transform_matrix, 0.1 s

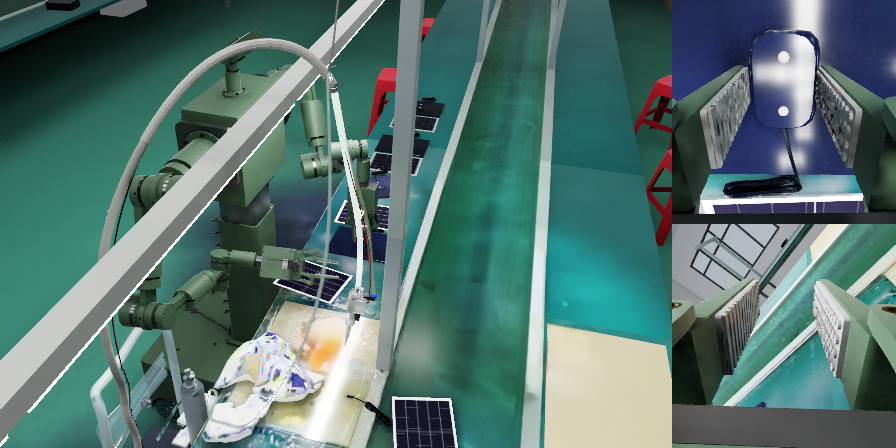R 369 -167 117, 97 23 -6, 9 -61 -79, 34. L 358 132 21, 1 0 -100, -100 -3 -1, 41. Camera 865 -1539 1277, -28 78 -56, 94 34 0
right matrix: 0.218 0.092 0.972 0.369 -0.757 -0.612 0.228 -0.167 0.616 -0.786 -0.063 0.117; gripper: 0.034
left matrix: 0.033 -0.999 0.007 0.358 -0.999 -0.033 0.000 0.132 0.000 -0.007 -1.000 0.021; gripper: 0.041

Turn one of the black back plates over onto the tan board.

right matrix: 0.245 0.044 0.968 0.361 -0.898 -0.366 0.244 -0.164 0.365 -0.930 -0.050 0.121; gripper: 0.036
left matrix: 0.032 -0.999 0.008 0.358 -1.000 -0.031 0.001 0.132 -0.001 -0.008 -1.000 0.026; gripper: 0.028
